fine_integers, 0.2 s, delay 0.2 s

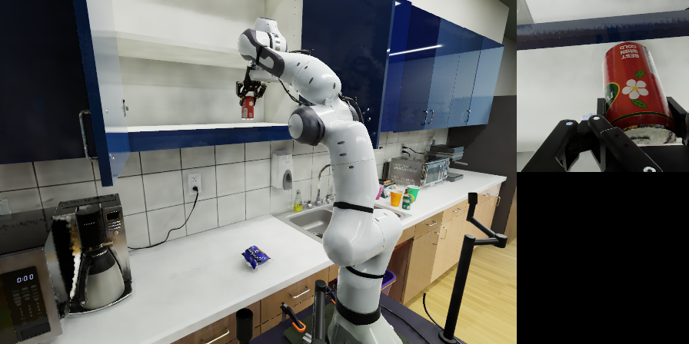R 668 -53 752, 49 -3 -87, 8 100 1, 58. Camera -344 566 720, 81 -54 -24, -56 -83 0
66808,-5299,75199,1140,26213,-178,5825

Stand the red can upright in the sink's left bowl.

66568,-5381,75322,1187,26188,-272,1829
